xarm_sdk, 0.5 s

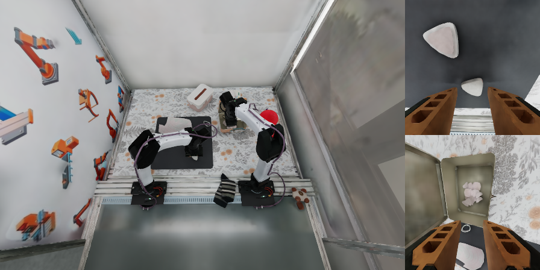R 373 -175 134, 32 -10 -94, -95 -9 -31, 34. L 189 47 30, -1 1 -100, 1 -100 -1, 48. Camera -177 -15 954, 48 1 -88, -1 -100 -2
right.set_servo_cartesian([373.0, -175.2, 133.9, -161.8, -6.9, -86.7])
right.set_gripper_position(293)
left.set_servo_cartesian([188.5, 46.7, 29.6, -179.7, 0.4, 0.8])
left.set_gripper_position(418)

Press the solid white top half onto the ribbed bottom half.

right.set_servo_cartesian([373.0, -175.2, 133.9, -161.8, -6.8, -86.7])
right.set_gripper_position(291)
left.set_servo_cartesian([189.1, 47.5, 18.9, -179.4, 0.1, -1.1])
left.set_gripper_position(425)
